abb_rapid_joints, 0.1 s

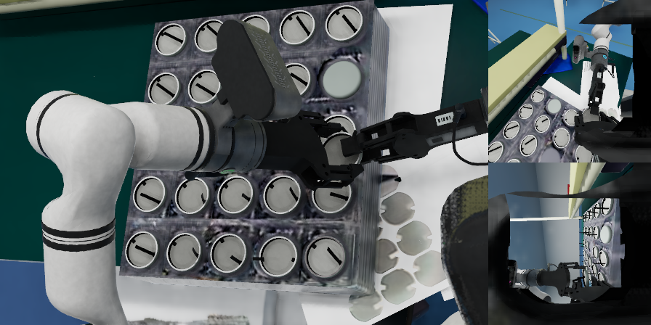R joints 43 115 -150 -38 4 -60 127, 303 150 138, 8 100 0, 0 0 -100, 30. L joints -30 -86 86 102 103 102 -138, 307 169 149, 8 -43 -90, -98 -18 0, 48. Camera 3 16 902, 38 30 -87, -21 -89 -40
T_ROB_R: MoveAbsJ [43.2,115.2,-150.4,-37.7,4.1,-59.5,126.8], vmax, fine, tool0;
T_ROB_R: g_MoveTo 30.2;
T_ROB_L: MoveAbsJ [-29.6,-85.6,85.9,102.5,102.7,102.4,-137.9], vmax, fine, tool0;
T_ROB_L: g_MoveTo 47.5;

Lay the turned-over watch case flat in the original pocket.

T_ROB_R: MoveAbsJ [41.2,112.7,-151.0,-39.4,3.8,-60.6,126.7], vmax, fine, tool0;
T_ROB_R: g_MoveTo 31.0;
T_ROB_L: MoveAbsJ [-29.7,-84.9,85.4,100.2,102.4,102.4,-135.6], vmax, fine, tool0;
T_ROB_L: g_MoveTo 41.2;
